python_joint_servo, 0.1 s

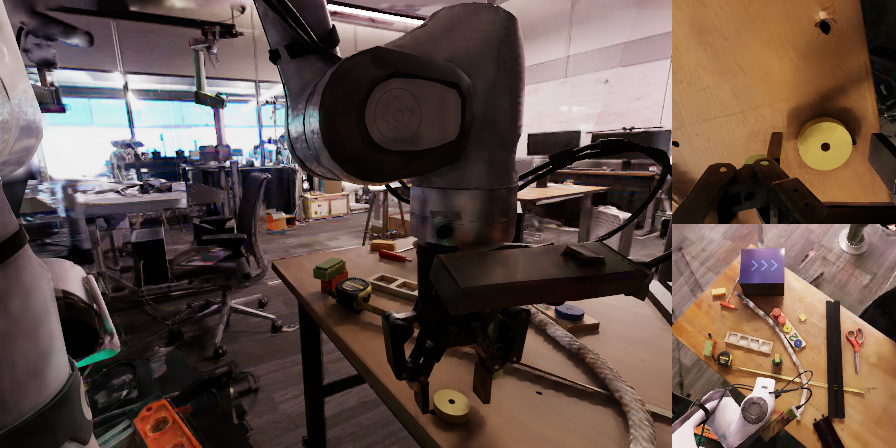R joints -12 -2 -13 -161 -2 161 -83, 343 -154 17, 1 0 -100, -86 50 -1, 57. Camera 69 -308 265, 62 75 -22, 77 -64 -3
arm.servo_j([-0.205, -0.026, -0.227, -2.812, -0.028, 2.802, -1.457])
arm.gripper.move(0.057)

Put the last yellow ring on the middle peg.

arm.servo_j([-0.204, -0.020, -0.228, -2.810, -0.023, 2.804, -1.463])
